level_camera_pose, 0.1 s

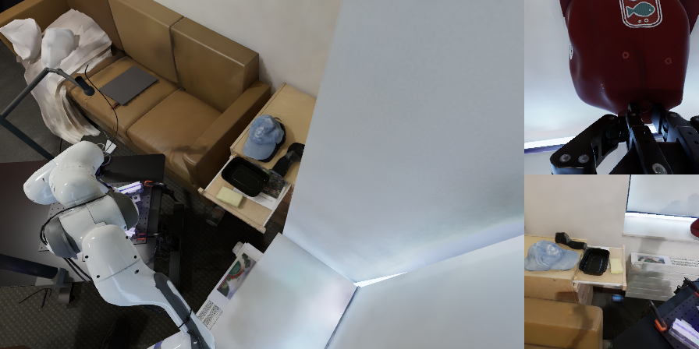R -148 1063 -246, 22 94 -27, 76 1 65, 17. Camera 1258, 0 89 45, 100 0 0
R463766189522594473576501565017

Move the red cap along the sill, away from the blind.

R464771185522593472577501563000
